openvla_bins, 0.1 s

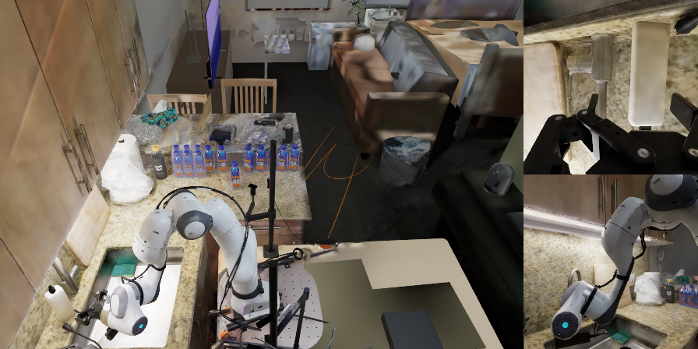R -719 519 1513, -84 -6 54, -47 58 -66, 79. Camera 1626, 0 -78 -63

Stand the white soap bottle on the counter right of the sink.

126 129 128 129 127 128 255
